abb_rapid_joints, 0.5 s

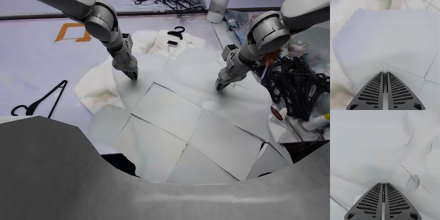R joints 48 -57 -146 -119 136 -28 -41, 326 -241 125, 24 1 -97, 21 -98 4, 3. L joints -44 44 142 -107 -144 24 36, 393 194 133, 27 -5 -96, -16 -99 0, 9. Base. Head 0 60. Camera -112 26 653, 51 1 -86, 0 -100 -1
T_ROB_R: MoveAbsJ [48.1,-56.9,-145.8,-118.5,135.8,-27.6,-40.7], vmax, fine, tool0;
T_ROB_R: g_MoveTo 2.8;
T_ROB_L: MoveAbsJ [-44.4,44.4,141.6,-106.6,-144.4,24.3,35.9], vmax, fine, tool0;
T_ROB_L: g_MoveTo 9.3;
Set_base [0.0,0.0,0.0];
Set_head [0.0,59.6];

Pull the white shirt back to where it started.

T_ROB_R: MoveAbsJ [45.2,-53.3,-140.1,-116.3,138.5,-25.4,-41.4], vmax, fine, tool0;
T_ROB_R: g_MoveTo 7.8;
T_ROB_L: MoveAbsJ [-44.4,47.1,141.8,-105.8,-141.8,26.3,34.8], vmax, fine, tool0;
T_ROB_L: g_MoveTo 9.5;
Set_base [-0.2,0.1,0.4];
Set_head [0.0,59.5];
